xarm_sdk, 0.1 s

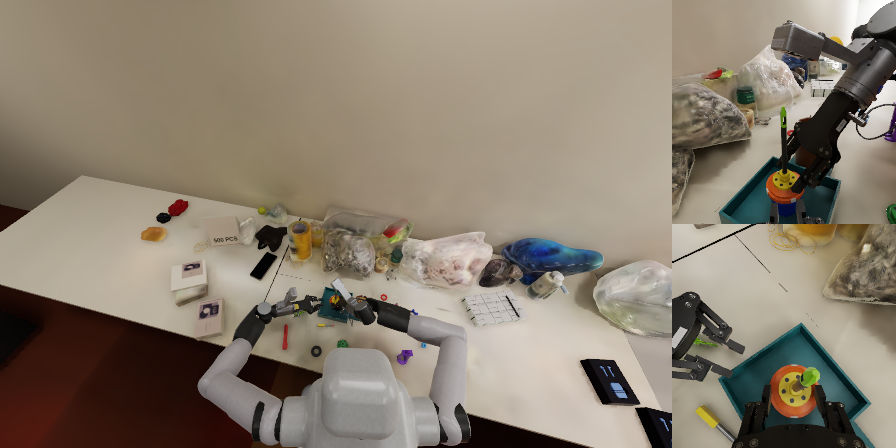R 481 47 87, 50 42 -76, 64 -77 0, 47. L 467 127 102, 30 -92 -25, -95 -31 0, 20. Camera -42 72 1269, 65 -1 -76, 0 -100 2
right.set_servo_cartesian([481.4, 47.0, 87.4, 179.7, -40.7, 40.1])
right.set_gripper_position(573)
left.set_servo_cartesian([467.2, 126.9, 101.7, -179.1, -75.4, -72.6])
left.set_gripper_position(239)

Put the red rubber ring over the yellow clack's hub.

right.set_servo_cartesian([466.6, 32.7, 113.6, 179.7, -41.0, 39.9])
right.set_gripper_position(562)
left.set_servo_cartesian([467.2, 126.9, 101.6, -179.1, -75.4, -72.6])
left.set_gripper_position(246)
